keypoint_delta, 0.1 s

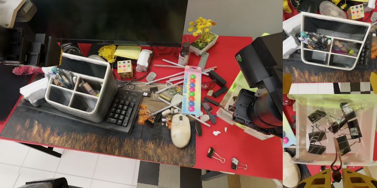R 229 385 157, 25 93 28, 85 -7 -52, 9. L -261 256 266, 8 89 44, 99 -1 -16, 93. Camera 558, -7 85 52, 100 8 0

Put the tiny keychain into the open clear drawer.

R506482504510489519499493522 L500500500
